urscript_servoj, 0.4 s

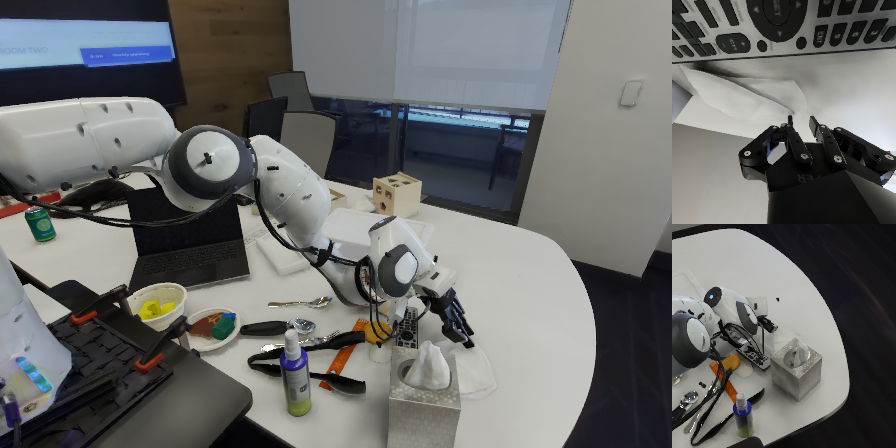R joints -21 88 -30 -59 -12 168 69, 617 -543 22, 15 -59 -80, 96 26 -1, 35. Camera -59 -620 646, 75 48 -46, 53 -85 -2
servoj([-0.3643, 1.5364, -0.5251, -1.0253, -0.2112, 2.9360, 1.2072])
rq_move(154)

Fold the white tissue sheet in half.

servoj([-0.3875, 1.5603, -0.5071, -0.9794, -0.2093, 2.9277, 1.1893])
rq_move(152)
